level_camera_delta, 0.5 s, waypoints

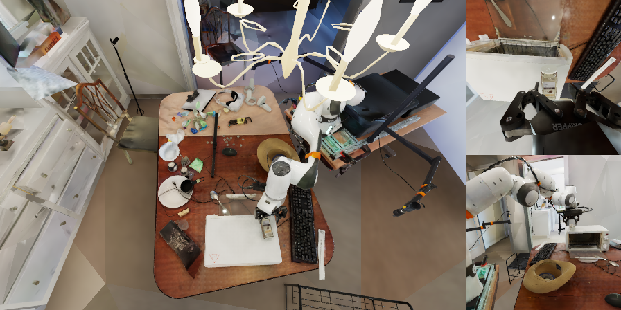R 169 944 238, -3 95 -32, 100 6 8, 77. Camera 1195, 0 84 55, 100 0 0

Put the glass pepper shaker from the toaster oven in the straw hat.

R491524485498502501499
